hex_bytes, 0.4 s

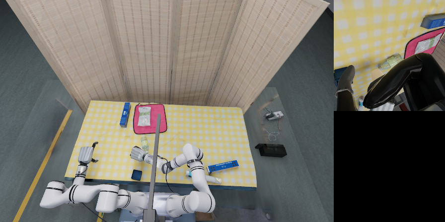R -165 1294 445, 4 97 25, -99 0 15, 65, tips -17 87 131, -25 142 137, -30 87 92, -42 91 72, -59 88 68. L -442 1195 425, 47 77 44, -5 -47 88, 104, tips 11 63 140, 21 158 138, 32 81 94, 39 80 74, 53 87 60. Camera 1418, 2 84 54, 100 -3 0

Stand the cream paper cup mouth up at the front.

6295D17E58B37F7AB9652800800800800800800800800800800800800800800800800800800800800800000800800800800800800800800800800800800800800800
